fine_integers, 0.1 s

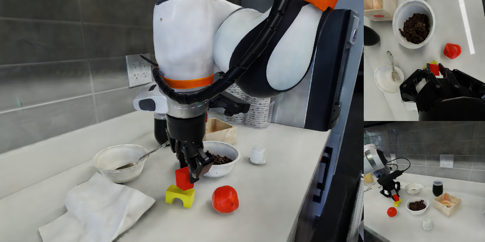R 366 139 79, 17 -21 -96, -94 25 -22, 31. Camera 89 454 339, 64 -70 -32, -74 -67 -4
36629,13865,7876,-18708,24793,-4257,3141

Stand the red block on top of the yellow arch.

37683,14456,6839,-18282,24962,-4174,4
